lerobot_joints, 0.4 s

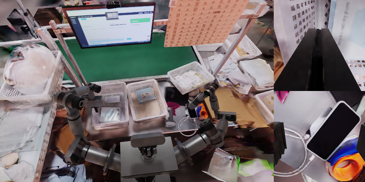R joints 125 -47 -67 -112 66 138 -1, 344 -449 185, 20 3 -98, 60 -79 10, 72. L joints -74 74 -101 112 3 55 -28, 366 356 222, -13 6 -99, 1 -100 -6, 0. Camera -182 48 1290, 55 -3 -84, -10 -99 -3
{"right_j1.pos": 125.4, "right_j2.pos": -46.9, "right_j3.pos": -66.5, "right_j4.pos": -111.7, "right_j5.pos": 66.5, "right_j6.pos": 138.0, "right_j7.pos": -0.9, "right_grip.pos": 100, "left_j1.pos": -73.9, "left_j2.pos": 74.4, "left_j3.pos": -101.3, "left_j4.pos": 112.1, "left_j5.pos": 3.5, "left_j6.pos": 55.3, "left_j7.pos": -28.1, "left_grip.pos": 0}

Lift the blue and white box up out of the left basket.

{"right_j1.pos": 125.4, "right_j2.pos": -46.9, "right_j3.pos": -66.5, "right_j4.pos": -111.7, "right_j5.pos": 66.5, "right_j6.pos": 138.0, "right_j7.pos": -0.9, "right_grip.pos": 100, "left_j1.pos": -64.3, "left_j2.pos": 77.0, "left_j3.pos": -103.0, "left_j4.pos": 114.3, "left_j5.pos": 3.0, "left_j6.pos": 43.7, "left_j7.pos": -27.6, "left_grip.pos": 0}
